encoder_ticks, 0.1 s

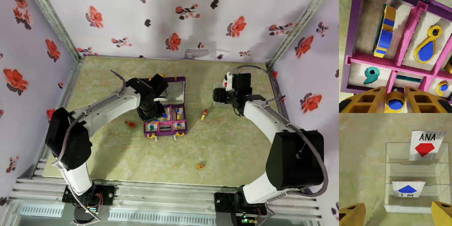R joints 7 99 65 -14 1 3, 455 -254 110, 67 6 -74, 7 -100 -2, 63. L joints -38 110 90 -61 4 -62, 312 57 96, 8 -15 -99, 43 -89 17, 18. Camera -21 -15 784, 47 2 -88, 6 -100 1
2125,3169,2784,1893,2060,2083,63,1620,3299,3076,1353,2098,1347,18

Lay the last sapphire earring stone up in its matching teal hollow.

2118,3189,2796,1876,2085,2090,64,1618,3329,3059,1326,2060,1354,13
